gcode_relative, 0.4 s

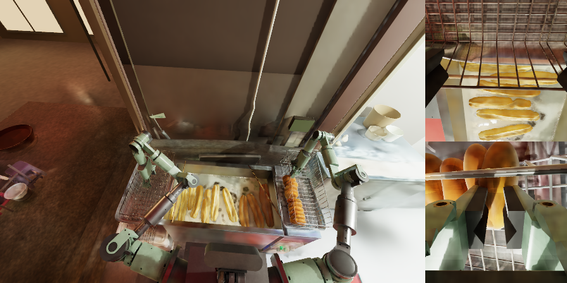R 571 -480 320, -31 17 -93, 93 -15 -34, 12. L 401 456 399, -1 0 -100, 100 1 -1, 75. Camera -71 62 1357, 66 3 -75, 8 -100 2

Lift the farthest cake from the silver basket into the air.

T1 G91 G1 X1.6 Y-0.3 Z1.5 A0.0 B-0.5 C0.0 S5.2
